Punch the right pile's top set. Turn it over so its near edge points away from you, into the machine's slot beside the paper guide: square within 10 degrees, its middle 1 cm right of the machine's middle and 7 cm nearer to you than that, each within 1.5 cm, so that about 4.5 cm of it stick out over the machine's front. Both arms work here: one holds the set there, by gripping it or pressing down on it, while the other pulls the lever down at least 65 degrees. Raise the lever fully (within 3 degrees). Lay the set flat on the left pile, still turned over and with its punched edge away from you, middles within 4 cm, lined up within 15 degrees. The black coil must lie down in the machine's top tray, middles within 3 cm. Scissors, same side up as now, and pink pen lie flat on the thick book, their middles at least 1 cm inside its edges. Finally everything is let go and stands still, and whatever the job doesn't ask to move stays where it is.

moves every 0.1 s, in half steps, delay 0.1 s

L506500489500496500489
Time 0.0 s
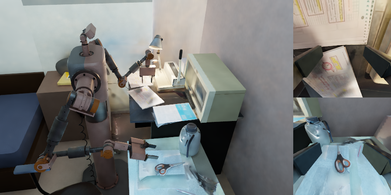C534 R516760473593536511512501401078e367735443 L502762686497600502599503516078e448740659

R497500506 L505504476500494502489
R497500506 L508506471500494500500e495504505
L508506471500494500500e492506515
L503506480
R499498504 L503506480500498502487
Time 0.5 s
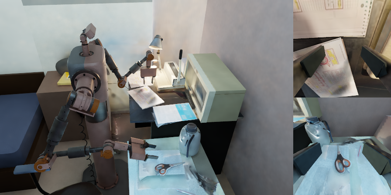C534 R516760473593536511512501401078e367735443 L505762681498600501598502521069e448740659

L505506474498494502487
L508506471498494502495e498502516
L508506471500494502500e495504526
L504504484
L502506482500496502488
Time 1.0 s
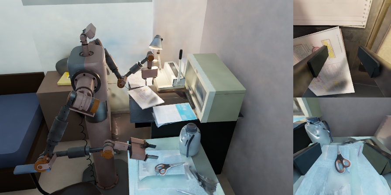C534 R516760473593536511512501401078e367735443 L508762676499600501596501527056e448740660

L505506474500494500488
L508506471500494500500e498502516
L508506471500494502500e499502524
L502506482
L504506484500496502500
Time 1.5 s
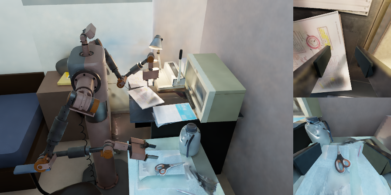C534 R516760473593536511512501401078e367735443 L510762670499600501595500532046e449740661

L507508477500494502500
L510508471500494500500e502500516
L508506471500494500500e501500524
L502506482
L504506484500498502500
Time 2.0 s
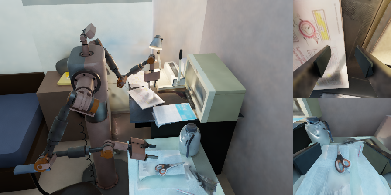C534 R516760473593536511512501401078e367735443 L513763664500600500593499537045e449739663

L507506481500496502500
L507506481500496502500e504496519
L504508482500496502500e504496529
L502508486502498502500
L502506486
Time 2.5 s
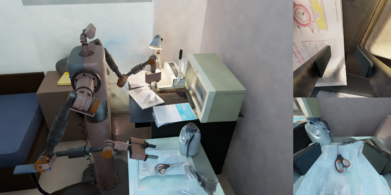C534 R516760473593536511512501401078e367735443 L516763660501600500591499541045e451738665

L501506490500498502500
L501506490e503498525
L499506490500496502500e502496531
L499506494
L499506492
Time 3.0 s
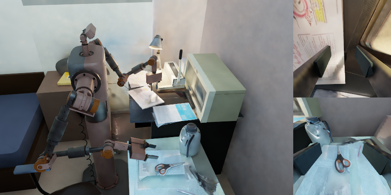C534 R516760473593536511512501401078e367735443 L518763657501600499590499543045e452737667

L499506492
L499506492500498502500e501496520
L499506492e502496527
L497506496
L497506496502498502500
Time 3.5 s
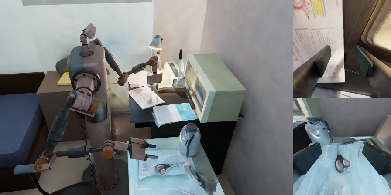C534 R516760473593536511512501401078e367735443 L519763655501600499590499544045e453736670

L497506496
L497506494e502496518
L497506494e501496522
L496506497
L496506497500498502500
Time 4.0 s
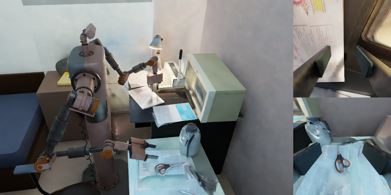C534 R516760473593536511512501401078e367735443 L520763654501600499589499545045e454735672

L497506496
L497506494
L497508494
L497506496e501498510
L497506496502498502500e501498510
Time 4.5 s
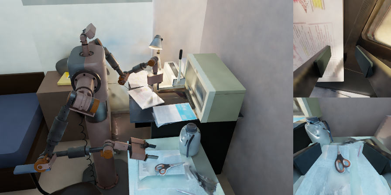C534 R516760473593536511512501401078e367735443 L520764653502600499589499546045e454735672

L496506499
L494506499
L494506499
L494506499
L496504499
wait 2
L498504500500500500493
L498504500500500500493
L500504500
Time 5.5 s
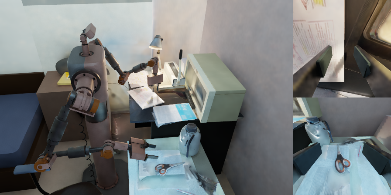C534 R516760473593536511512501401078e367735443 L520764652501600500588499547041e454735673

L500504500
L500504498500500500493
L500506500500498500493
L500506500
hold
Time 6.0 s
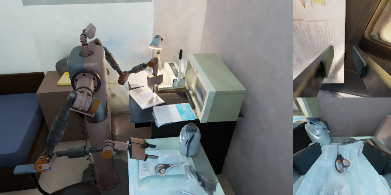C534 R516760473593536511512501401078e367735443 L520765652501600500588499547034e454735673

L500502498500500500493
L500504500500500500493
L500506500
L498504500
L500504500500500500493
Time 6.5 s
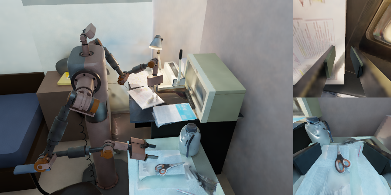C534 R516760473593536511512501401078e367735443 L520766652501600500588499547028e453736673

L500504498500500500493
L500504498
L500504500
L500504500
L500506500
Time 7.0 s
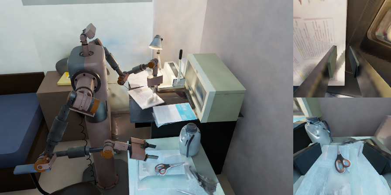C534 R516760473593536511512501401078e367735443 L520767652501600500588499548022e453736673

L500506500
hold
L500502500
L500504500
L500506500
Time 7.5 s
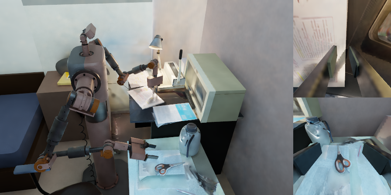C534 R516760473593536511512501401078e367735443 L520768652501600500588499548022e452736673

L500504500
L500504500
L500504500
L500506500
L500504500
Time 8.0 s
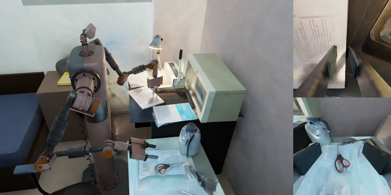C534 R516760473593536511512501401078e367735443 L520769652501600500588499548022e452737673

L500504500
L500504500
L500506500
L500504500
L500500500
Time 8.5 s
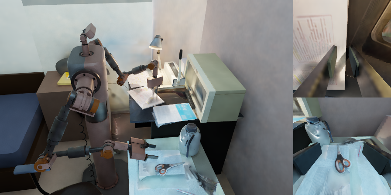C534 R516760473593536511512501401078e367735443 L520770652501600500588499548022e452737673

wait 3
L500500500500500500479
L500500500500500500479
L500500500500500500493
L500500500500500500493
L500500500500500500493
L500480500
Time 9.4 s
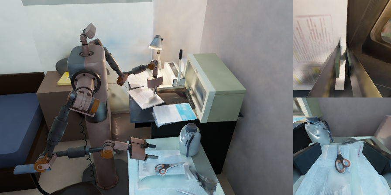C534 R516760473593536511512501401078e367735443 L520770652501600500588499548009e452737673

L500460500
L508432503503500494493
L515408506506500489493
L517398506506500487493
L517398506506500487493
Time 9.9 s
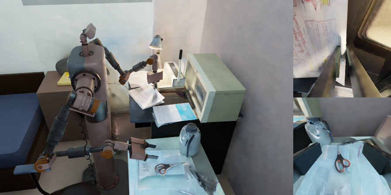C534 R516760473593536511512501401078e367735443 L521756653505600503588495548009e457732672

L519398507506500485493
L519398509508500485493
L517398508508500487493
L517398506506502487493e542450485
L517398506506502487493e542446485
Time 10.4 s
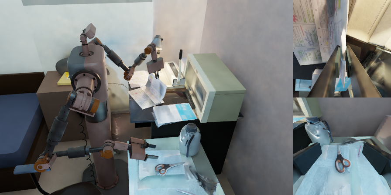C534 R516760473593536511512501401078e367735443 L525730655516598509586482547009e468721671

L517398506506500487493
L517398506506500485493
L517398508506500485493
L509438505505500493493
L504480501
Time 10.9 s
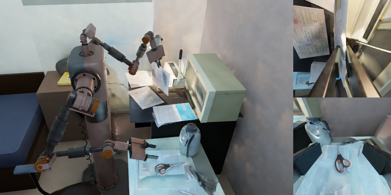C534 R516760473593536511512501401078e367735443 L528705657527595514584469546009e477707670

hold
hold
hold
hold
hold
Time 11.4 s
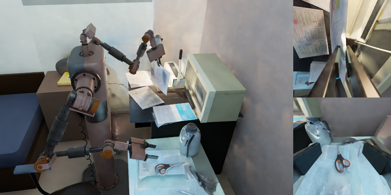C534 R516760473593536511512501401078e367735443 L529704657527595515583469546009e478705669

hold
hold
hold
hold
hold
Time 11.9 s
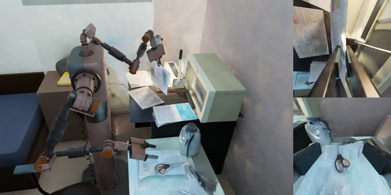C534 R516760473593536511512501401078e367735443 L529704657527595515583469545009e478705669

hold
hold
hold
hold
hold
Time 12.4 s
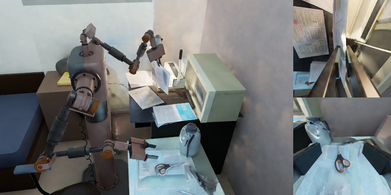C534 R516760473593536511512501401078e367735443 L529704657527595515583469545009e478705669

hold
hold
hold
hold
hold
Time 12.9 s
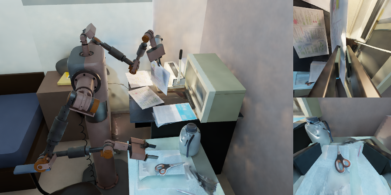C534 R516760473593536511512501401078e367735443 L529704657527595515583469545009e478705669

hold
hold
hold
hold
hold
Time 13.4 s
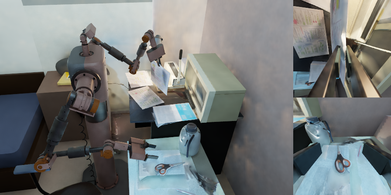C534 R516760473593536511512501401078e367735443 L529704657527595515583469545009e478705669

hold
hold
hold
hold
hold
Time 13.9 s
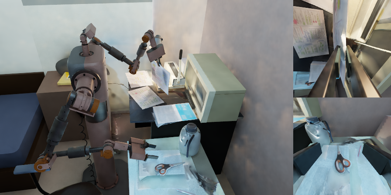C534 R516760473593536511512501401078e367735442 L529704657527595515583469545009e478705670

hold
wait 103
R509506493 L500500512500506498493
R516510484 L499500524501510496493
R519510480 L500500528501512494493
R521510481500498498500 L500502528501512496493
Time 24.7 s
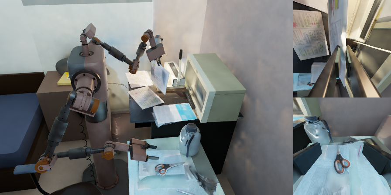C534 R518761471592536512512501401078e369736441 L529704660530594514585467540009e478706673

R516508484 L499502524501510496493
R516510484 L501500524501510496493e490500547
R519510482 L502502529501512496493e487500551
R520510483 L502502533503512496493
R520510483498498498500 L500500530501510496493
